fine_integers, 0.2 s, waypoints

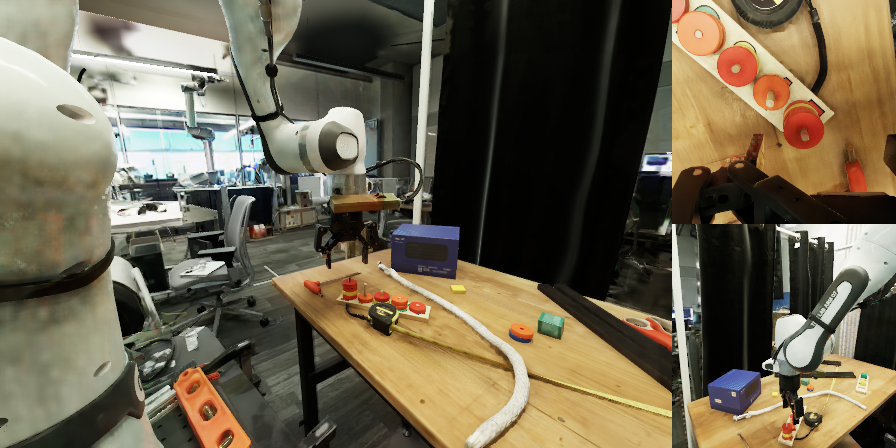R 470 133 98, -1 -1 -100, -91 41 0, 82. Camera 64 -308 327, 63 75 -20, 76 -65 -3
47016,13287,9820,17038,-26261,43,8200

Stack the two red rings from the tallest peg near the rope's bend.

48145,13986,9009,17134,-26237,44,8200
